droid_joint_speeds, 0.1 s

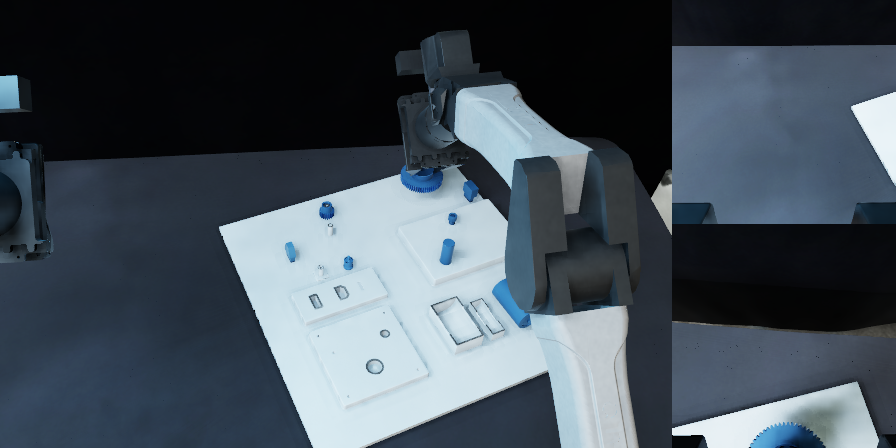R joints 4 141 125 -33 0 0, 604 -204 57, 66 5 -75, 7 -100 -1, 30. L joints 0 73 73 -42 1 1, 340 244 227, 74 -3 -67, -3 -100 1, 23. Camera -119 3 709, 69 -8 -72, -10 -99 1

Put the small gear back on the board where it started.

[0.00, 0.02, 0.02, 0.00, 0.00, 0.00, 1.00, 0.00, 0.00, 0.00, 0.00, 0.00, 0.00, 0.69]
